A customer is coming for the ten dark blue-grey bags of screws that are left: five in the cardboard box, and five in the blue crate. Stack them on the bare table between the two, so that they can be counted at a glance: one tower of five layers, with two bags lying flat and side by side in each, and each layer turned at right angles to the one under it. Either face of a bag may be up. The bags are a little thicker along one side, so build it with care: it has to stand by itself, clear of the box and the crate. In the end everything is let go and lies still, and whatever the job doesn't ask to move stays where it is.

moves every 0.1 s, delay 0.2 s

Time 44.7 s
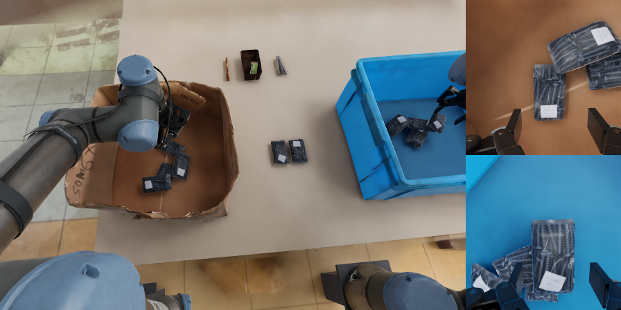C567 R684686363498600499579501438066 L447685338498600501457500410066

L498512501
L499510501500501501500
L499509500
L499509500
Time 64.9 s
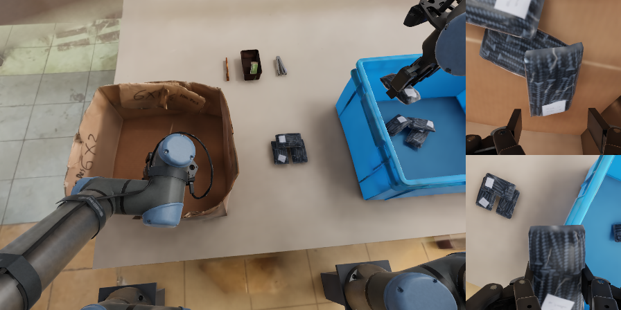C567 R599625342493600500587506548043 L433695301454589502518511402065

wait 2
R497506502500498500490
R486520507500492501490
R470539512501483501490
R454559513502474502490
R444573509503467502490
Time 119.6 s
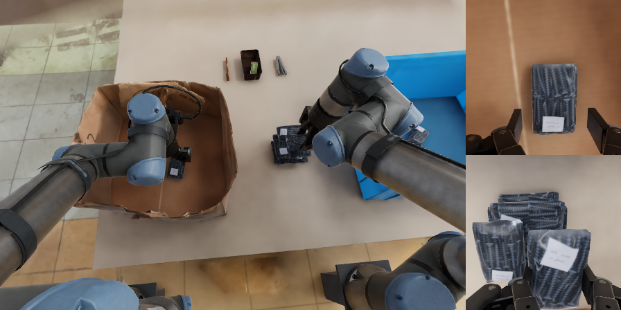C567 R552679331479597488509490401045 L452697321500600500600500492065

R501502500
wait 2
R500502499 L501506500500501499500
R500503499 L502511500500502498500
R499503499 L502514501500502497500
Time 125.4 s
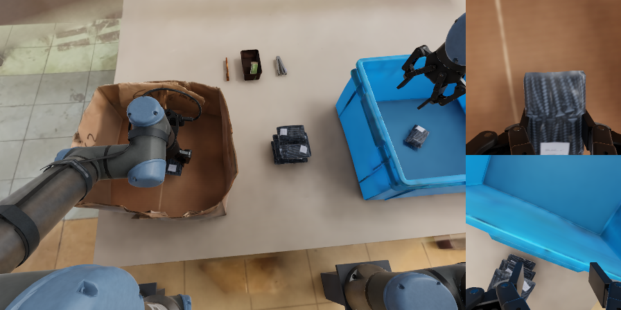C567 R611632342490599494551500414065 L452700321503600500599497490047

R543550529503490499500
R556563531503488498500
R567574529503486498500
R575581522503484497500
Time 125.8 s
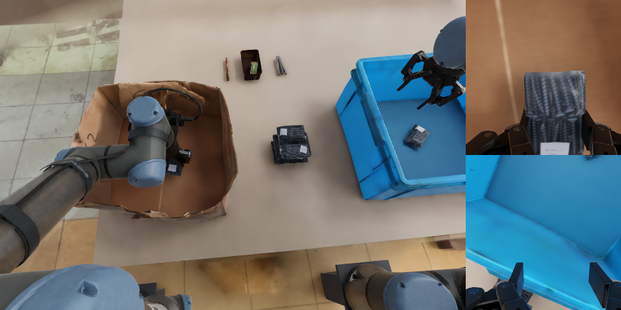C567 R622645350491599496558502419065 L452700321503600500599497490047

R579584512502484497500
R577582502502485496500
R571576494501486497500
R560565489501488497500
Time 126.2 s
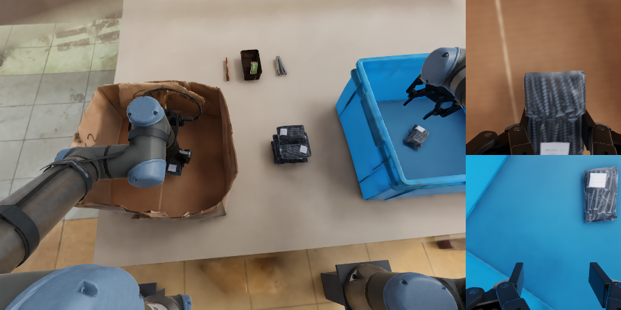C567 R649674358495600498573502432065 L452700321503600500599497490047

R547550488500491498500
R529532491500494498500
R513514495
R503504498
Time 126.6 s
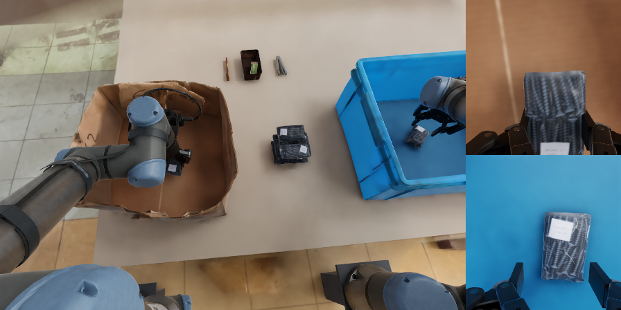C567 R670696355499600499582500442065 L452700321503600500599497490047

hold
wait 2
L503495504
L514479513500499500490
L529456523500498500490
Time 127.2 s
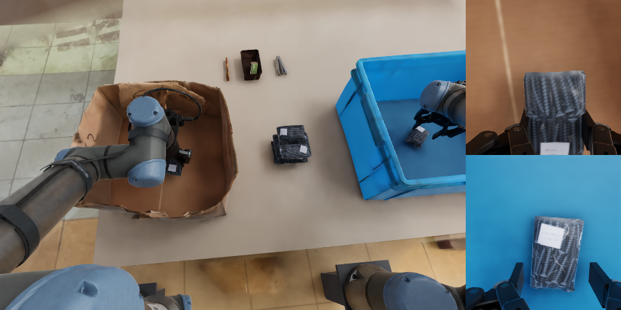C567 R672698354500600499583500444065 L452700321503600500599497490047

L545431528500496500490
L557414524501496500490
L564402515501495500490
L564400502501496500490
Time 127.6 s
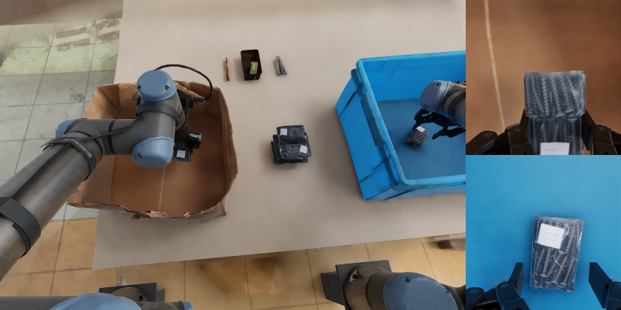C567 R672698354500600499583500444065 L461687328503600500600497492047

L557405492501496500490
L545423486501497500490
L528450488
L512478494
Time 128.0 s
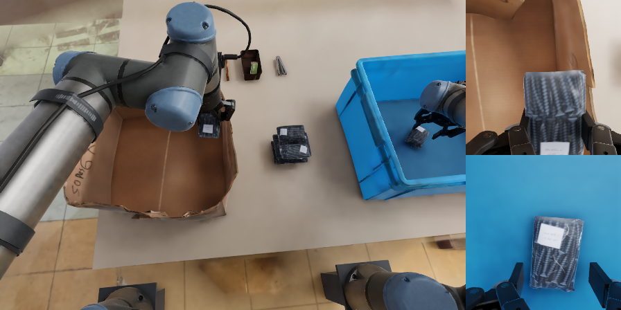C567 R672698354500600499583500444065 L486647330503600501600497498047

L503495498
L500500500
hold
hold
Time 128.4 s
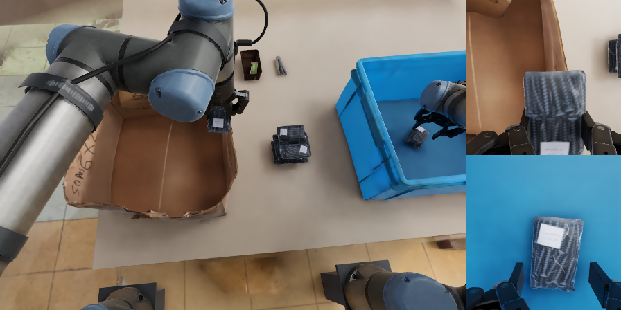C567 R672698354500600499583500444065 L491638328503600501600497499047

L510507505500499500490
L537525516500497500490
L574550527501495500490
L604573527501494500490
L616585517501494499490
L606582504501495499490
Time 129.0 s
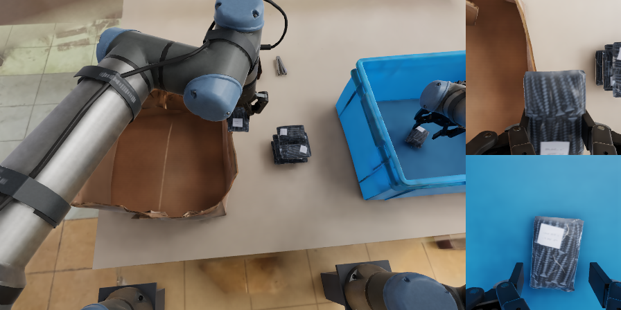C567 R672698354500600499583500444065 L508649334503600502600497504047

L573559497501496499490
L534529497
L508508499
hold
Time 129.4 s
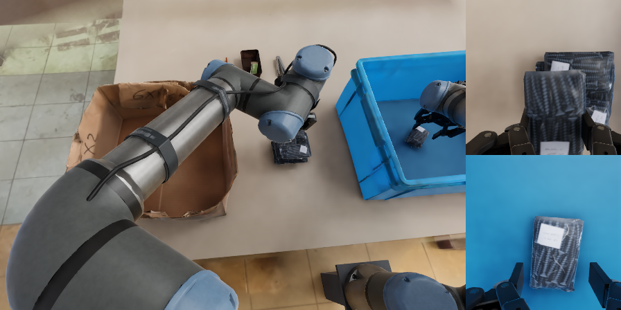C567 R672698354500600499583500444065 L540674337504600504600496509047

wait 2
R501505501501505500500 L500502500499502500490
R502510502502509500500 L501502499499503500490
R502515502502508500500 L501508499499503500490
R501517500501503500500 L500512500
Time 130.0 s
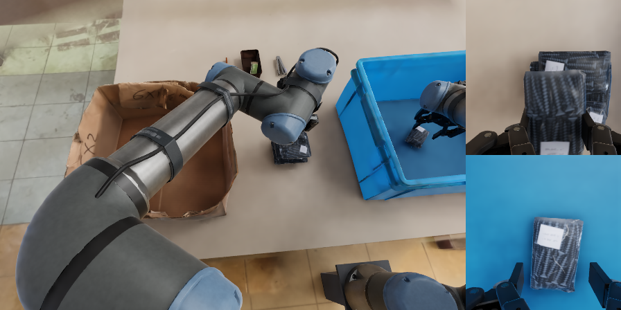C567 R672699355500600499581500441065 L543676337504600504600496509047

R500518500 L500517500
R499517499 L500516500
R499515500 L500515500
R499510499 L500509500
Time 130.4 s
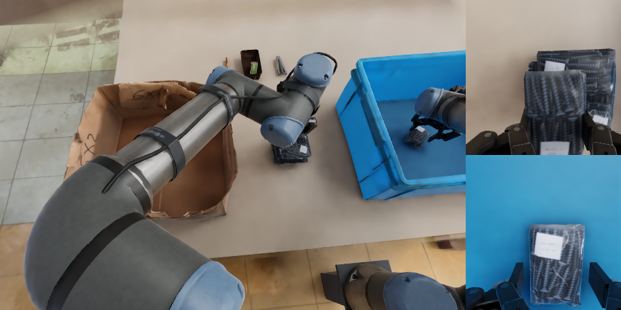C567 R672704355500600501578501438065 L543680337504600503600496507047

R500508500 L500507499
R499507500 L500506500
R499505500499500500491 L500505500
R499501500499500500491 L500502500
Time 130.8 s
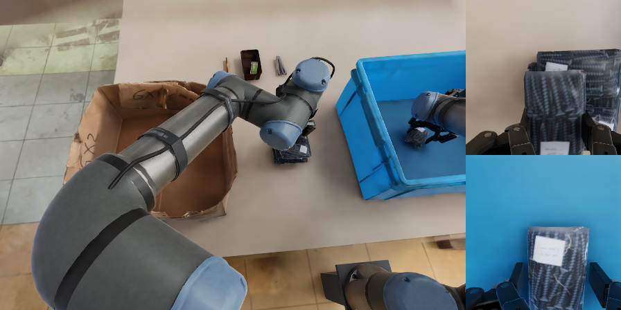C567 R672708355500600501578501438065 L543683337504600503600496507047

R500499500500500500460 L500501500500500500514
R500498501500500500460 L500501500500500500508
R500498500500500500460 L500500500500500500508
R500499500500500500460
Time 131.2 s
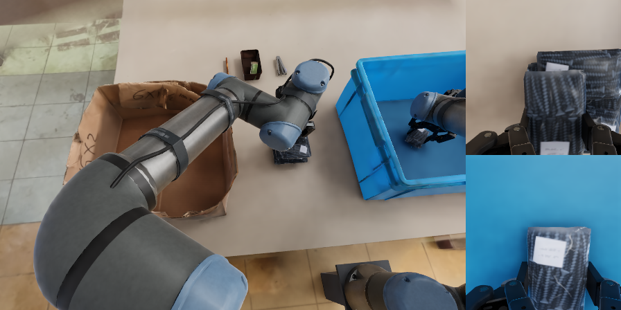C567 R672708355500600500578501438052 L543684337504600503600496507048

R500493501501500500460 L500494500
R500488501500500500460 L500488500
R500484500 L500483500
R500484501 L500481500
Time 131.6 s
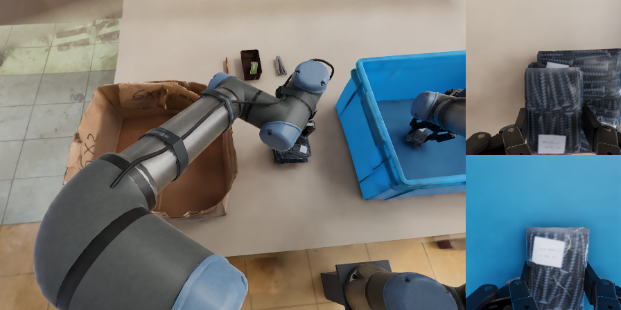C567 R672708355500600501578501438049 L543684336504600503600496507054

R500489501 L500487500
R500490501 L501488501500500500511
R500490501 L500489501500500500511
R500492501 L500490501500500500511
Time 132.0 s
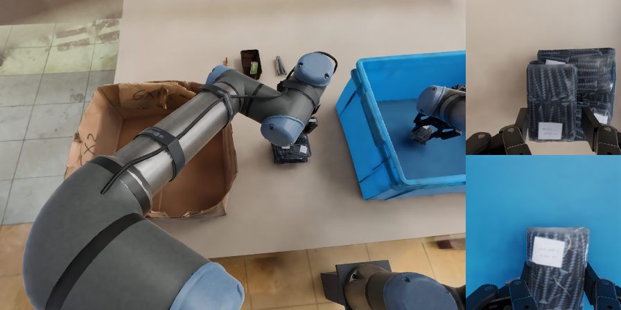C567 R672702355499600500578500438049 L543679336504600503600496507054

R500496501 L500495500
L500498501
L500498501
L500498501
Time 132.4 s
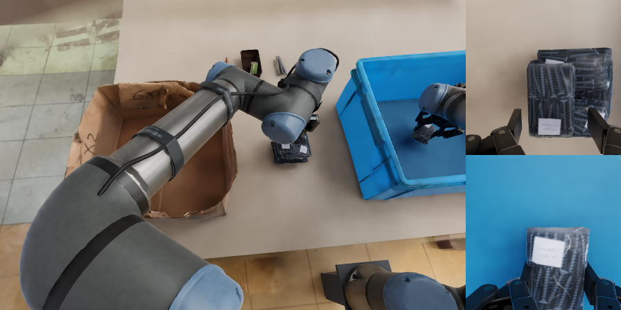C567 R672700355499600500578500438049 L543676337504600502600496507065

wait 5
L489490504500498500500
L457463513500494501500
L413428520500487501500
L374400516499482502500
L411430507499487501500
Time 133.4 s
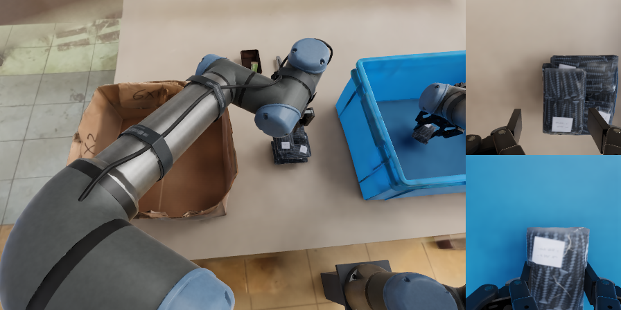C567 R672700355500600500578500438049 L533668339503600503599497512065

L404427492499486501500
L395423476498484501500
L408432477499486501500
L426445468499488501500
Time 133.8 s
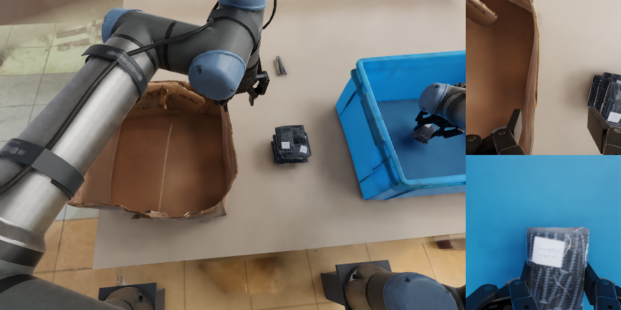C567 R672700355500600500578500438049 L496639340501600502595498530065

L438454464499489501500
L436454462499489501500
L474482482499495500500
L494497496
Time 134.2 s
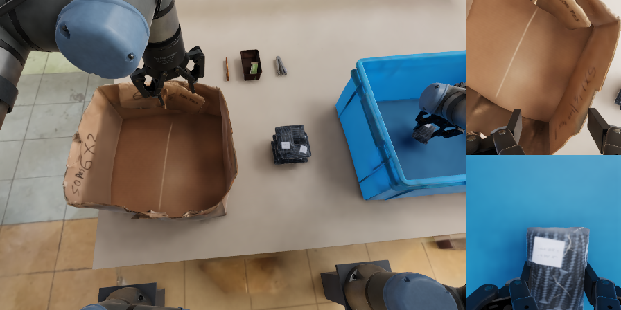C567 R672700355500600500578500438049 L466616327500600500589500546065

hold
hold
hold
R495494503
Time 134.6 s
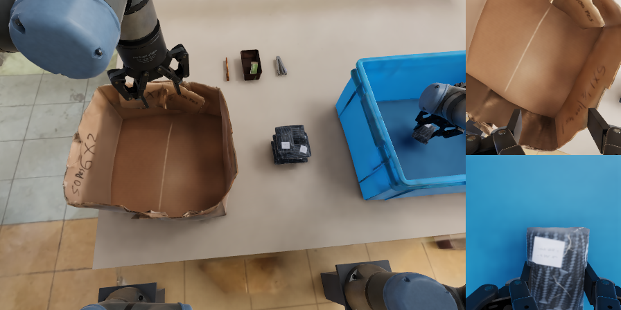C567 R672700355500600500578500438049 L462613324500600500587500549065

R481478509500497500490
R459454517500493500490
R438432520500490500490
R423415516499488499490
R413404506499486499490
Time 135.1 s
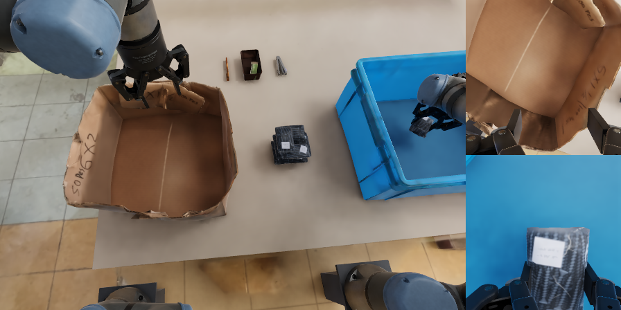C567 R663689359500600500581500442049 L462613324500600500587500549065

R410399493499485499490
R413402480499485499490
R423410469499486499490
R437423464500488499490
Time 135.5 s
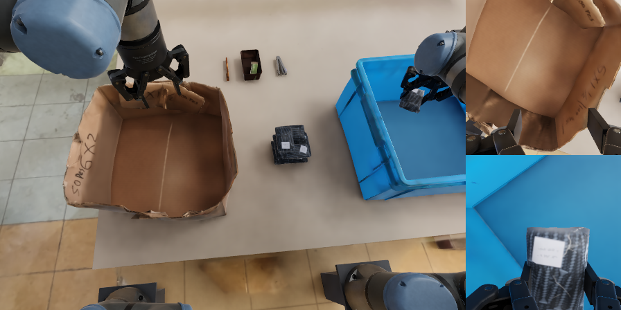C567 R631655359501600499590499457049 L462613324500600500587500549065

R454441466500491500490
R472464476500495500490
R488485489
R498497497
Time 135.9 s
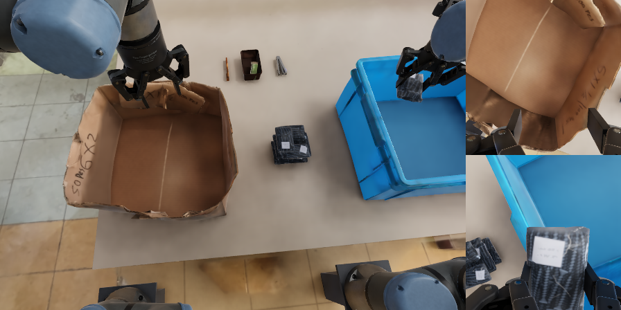C567 R610628347502600499595498470049 L462613324500600500587500549065

hold
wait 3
R488512504499497500490
R458541510499491500490
R420579510498483499490
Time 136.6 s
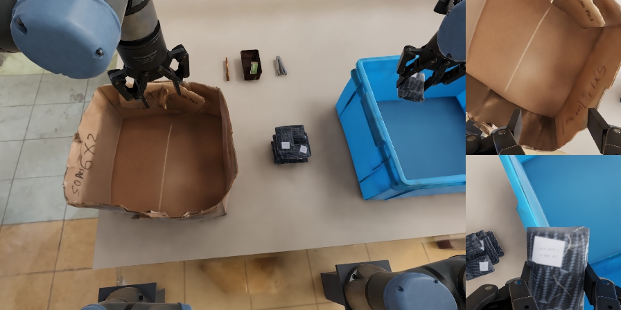C567 R608625345502600499596498471049 L462613324500600500587500549065

R395606499498477499490
R428574494498484499490
R434571482499484499490
R441566475499485499490
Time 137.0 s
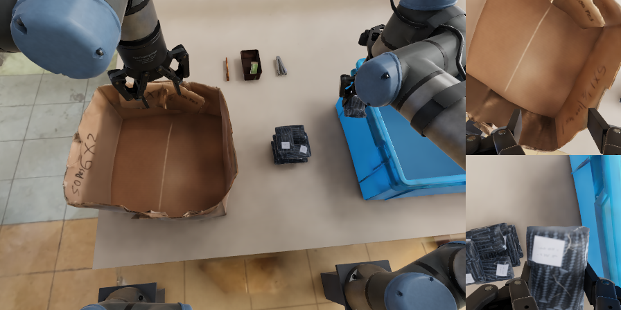C567 R585649348503600498599497489049 L462613324500600500587500549065

R441568471498485499490
R474531485499494500490
R494509496
hold
